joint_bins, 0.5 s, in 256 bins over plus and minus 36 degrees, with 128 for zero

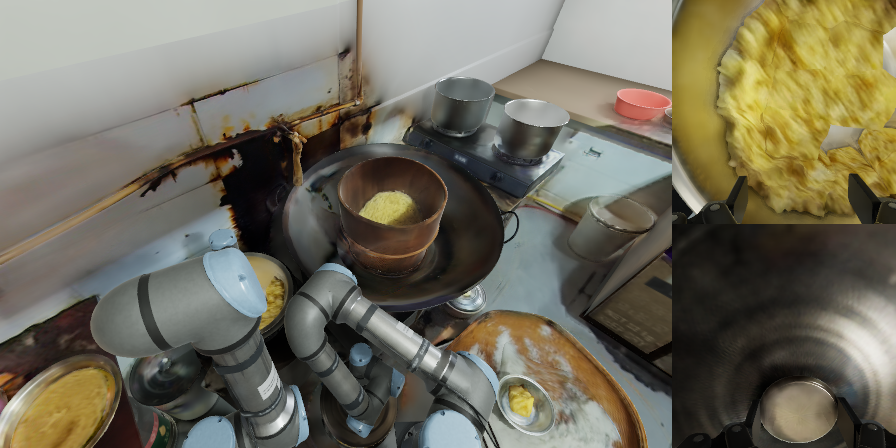R joints -37 -172 -133 29 100 58, 230 -90 396, -20 1 -98, -10 -100 1, 62. L joints -67 -104 -124 -45 94 -40, 459 317 777, -8 4 -100, 89 -46 -8, 78. Camera -101 -38 1747, 69 1 -72, -1 -100 -3

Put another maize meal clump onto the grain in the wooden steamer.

129 107 149 128 127 129 130 128 114 124 147 128 128 224
